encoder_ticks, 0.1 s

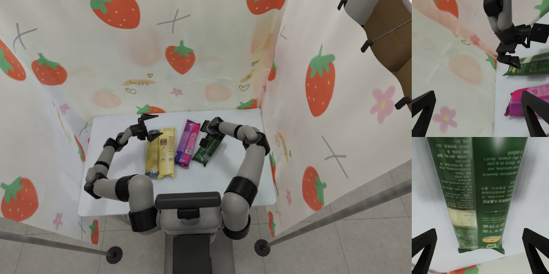R joints -75 21 -97 -69 -21 -2 -50, 512 -113 69, 23 -16 -96, 56 83 0, 89. L joints -28 50 -36 -71 21 -70 -43, 479 173 232, 26 -97 -3, -62 -14 -77, 90. Camera -169 -46 1279, 48 -1 -88, -3 -100 0
1191,2287,942,1266,1804,2026,1475,89,1726,2619,1644,1243,2289,1246,1557,90

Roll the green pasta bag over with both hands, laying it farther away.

1236,2261,951,1326,1779,2003,1489,89,1748,2632,1644,1205,2260,1250,1623,89
